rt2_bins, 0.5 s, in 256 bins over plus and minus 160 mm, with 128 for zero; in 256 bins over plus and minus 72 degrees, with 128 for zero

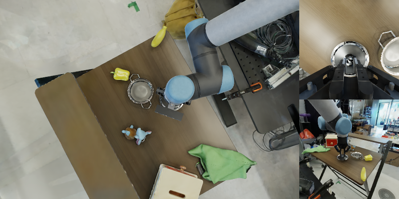R 592 64 44, 0 0 -100, 76 -65 0, 16. Camera 705 122 1105, -3 -8 -100, -93 36 0

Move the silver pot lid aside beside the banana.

0 128 118 141 128 128 128 254
